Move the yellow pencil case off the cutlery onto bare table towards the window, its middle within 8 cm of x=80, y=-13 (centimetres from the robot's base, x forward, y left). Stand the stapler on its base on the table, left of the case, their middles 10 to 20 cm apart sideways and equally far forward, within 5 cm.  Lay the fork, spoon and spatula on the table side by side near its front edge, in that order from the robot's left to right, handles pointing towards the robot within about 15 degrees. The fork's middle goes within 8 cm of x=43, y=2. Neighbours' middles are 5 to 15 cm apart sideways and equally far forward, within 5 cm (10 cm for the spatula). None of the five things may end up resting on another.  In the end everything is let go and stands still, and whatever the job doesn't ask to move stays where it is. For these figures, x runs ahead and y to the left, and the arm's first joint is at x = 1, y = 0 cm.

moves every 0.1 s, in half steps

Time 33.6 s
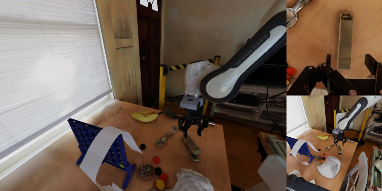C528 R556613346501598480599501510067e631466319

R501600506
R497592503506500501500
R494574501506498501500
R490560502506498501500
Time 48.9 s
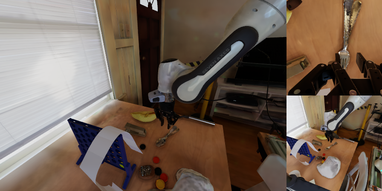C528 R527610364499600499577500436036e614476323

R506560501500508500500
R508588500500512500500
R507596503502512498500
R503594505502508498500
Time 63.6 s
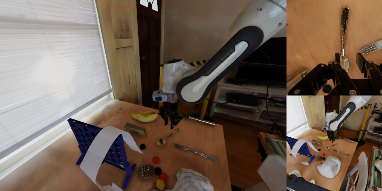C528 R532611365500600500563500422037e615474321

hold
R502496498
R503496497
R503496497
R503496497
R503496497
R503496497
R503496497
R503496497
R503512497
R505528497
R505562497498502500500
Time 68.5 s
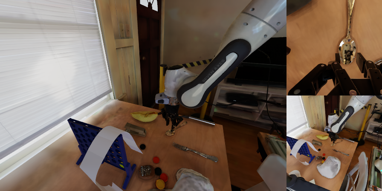C528 R538618375500600502560502420037e614478326

R589474554494502499500
R569478534494502501500
R541478508494500501500
R523478491494498501500
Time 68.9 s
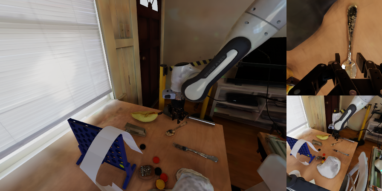C528 R547618383501600502559501419037e618476328

R513478483495498503500
R510478481
R511478483
R509478484
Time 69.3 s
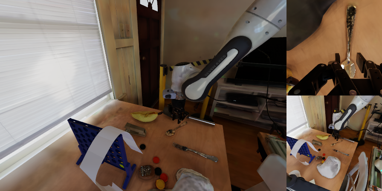C528 R547618382500600501559501419037e618476328

R507480486
R508484490
R507492492
R503498497
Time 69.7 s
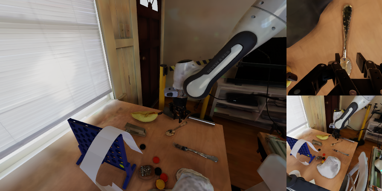C528 R548615381499600500560501420037e620474326

hold
R498504500
R497504503
R497504503
R497504503
R497504503
R497504503
R497504503
R497504503
R498516502
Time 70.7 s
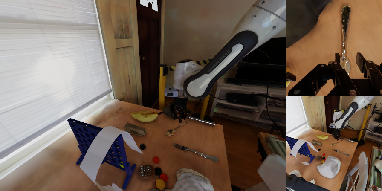C528 R549615381499600500560500420037e620474326

R500528500
R500552500500502500500
R498570502
R495570505
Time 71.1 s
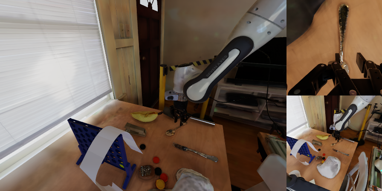C528 R550621379500600498560498420037e618476328

R494566510
R493550514505504503500
R491536516507502503500
R490524519507502503500
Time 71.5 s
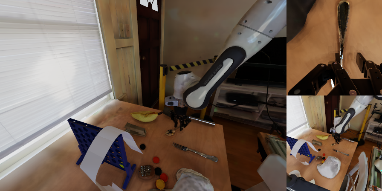C528 R550629378500600497559497420037e615480331

R490516519506502501500
R492510518506502501500
R492506518506502501500
R493504516506502501500
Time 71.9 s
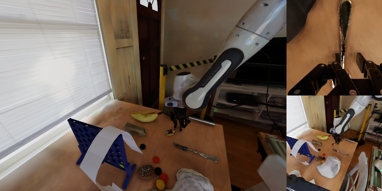C528 R550630378500600497559497419037e615481332

R495504515506502501500
R495504515506502501500
R495504513506502501500
R496504509
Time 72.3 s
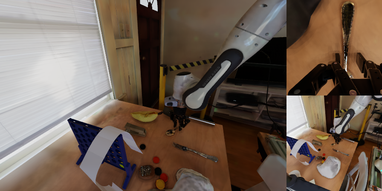C528 R550630380500600498558499419037e614481332

R497504503
hold
hold
hold
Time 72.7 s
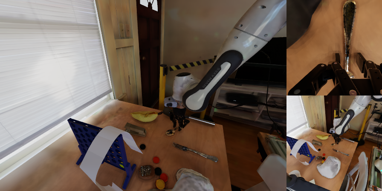C528 R549630380500600500558500419037e614481332

hold
hold
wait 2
R500498500500500500464
R500498500500500500464
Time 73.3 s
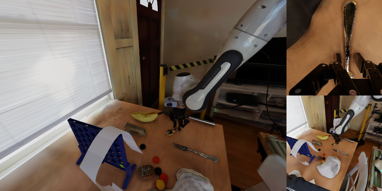C528 R549630380500600500558500419028e614481332

R500498500500500500467
R500498500500500500477
R502498500500500500486
R502498500500500500494
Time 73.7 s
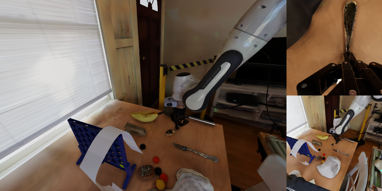C528 R549630380500600500558500419006e614481332

R502498500500500500494
R502498500500500500494
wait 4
R502488498
R502478498
R502454498
R502432498
R507430494
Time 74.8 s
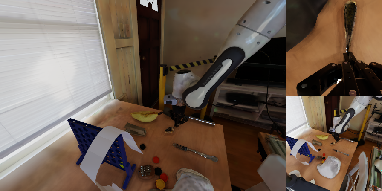C528 R548626382499600501558502419006e615479331

R510436490
R511456485
R512476481
R514490479
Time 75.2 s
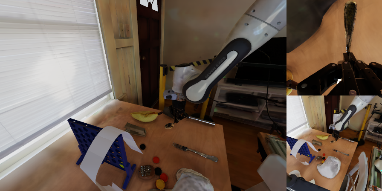C528 R548619383499600502558503419006e618476328

R512496479
R512496479
R509494484
R506492490
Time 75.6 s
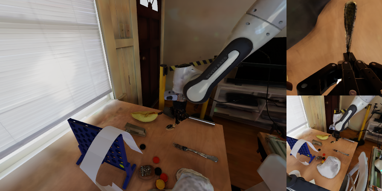C528 R549620381500600501558501419006e618476328

R503494495
R502496498
hold
hold
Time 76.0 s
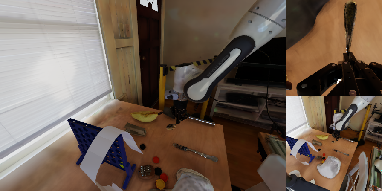C528 R549619380500600500558500418006e619475327

hold
hold
hold
hold
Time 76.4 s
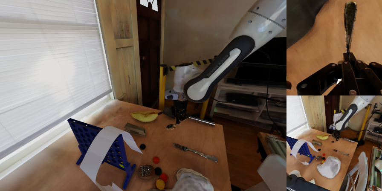C528 R549619380500600500558500419006e619475327

hold
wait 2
R505502497500512500494
R515502493500524500494
R533502481502552500494
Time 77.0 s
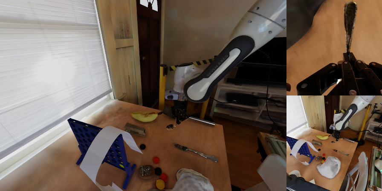C528 R550619379500600499553499415006e619475327

R551500473502574500494
R562496466504592501494
R567492459506600501494
R564492457506606501494
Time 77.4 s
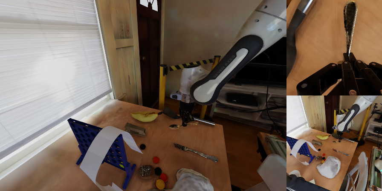C528 R559620375501600498512498401006e621472324

R559492459506606501494
R555498461507598503494
R552506466507588503494
R540528475507560503494
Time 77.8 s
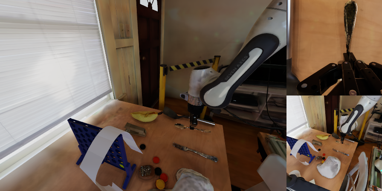C528 R567621369501600498466499406006e624469320

R527546484507536503494
R511548494505518503494
R502548500504510501494
R495540505504506501494
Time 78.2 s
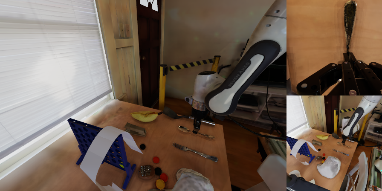C528 R571627366500600498457499410006e623470320

R490532508504506501494
R488522509504504501494
R486514509504504501494
R486510511505504503494
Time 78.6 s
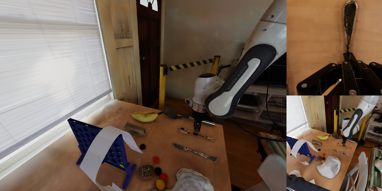C528 R571629366501600498457499410006e621471322

R484508512505504503494
R486510509505504503494
R486510509504504501494
R487510507
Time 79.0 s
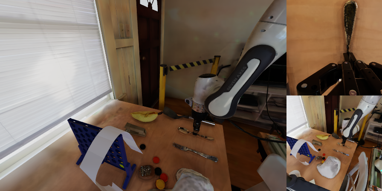C528 R570629367500600499456499410006e621472322

R491508506
R495504507
R499502506
R501498506
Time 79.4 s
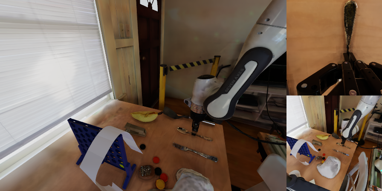C528 R569630367500600500455500411006e619472322

hold
hold
hold
hold
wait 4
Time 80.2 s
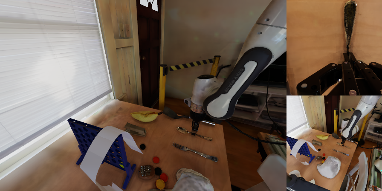C528 R569630368500600501455500411006e619473322

hold
R502498498500500500529
R502498498500500500529
R502498498500500500528
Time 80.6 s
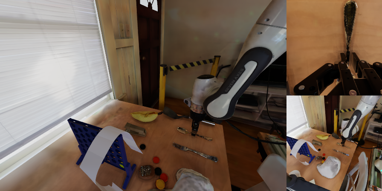C528 R569630368500600501455500411022e619473322

R502498498500500500518
R502498498500500500509
hold
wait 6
R502480498
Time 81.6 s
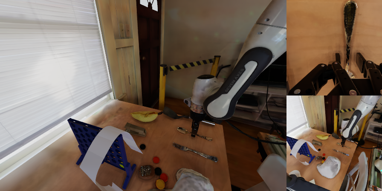C528 R569630368500600501455501411036e620472322

R502462498
R500414500500500500507
R498372500500500500507
R495336503500500500527
